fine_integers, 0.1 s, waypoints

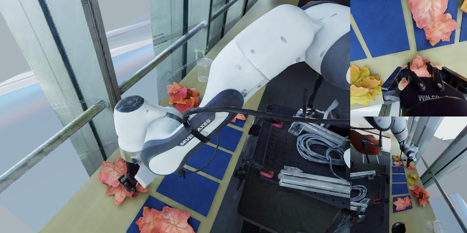R 629 380 30, 1 7 -100, 16 98 7, 57. Camera 345 637 682, 37 -64 -68, -87 -50 0
62908,38047,3040,-2582,-31284,-1102,5722

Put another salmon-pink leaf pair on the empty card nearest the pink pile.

62983,38009,7015,-2557,-31223,-1078,3639
